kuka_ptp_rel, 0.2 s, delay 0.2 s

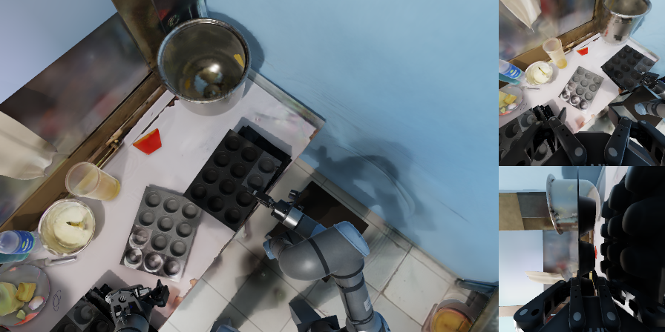R joints -78 -142 -118 78 121 89, 618 -79 137, 73 69 -4, -4 -2 -100, 28. L joints -44 -53 -111 -85 70 42, 374 291 421, 47 1 -88, 2 -100 0, 88. Camera 419 -29 1478, 22 -5 -98, -22 -97 0

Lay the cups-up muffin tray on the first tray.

R: PTP_REL {A1 6.52, A2 1.22, A3 -0.89, A4 -2.72, A5 -3.11, A6 -0.65}
R: GRIP(0.0)
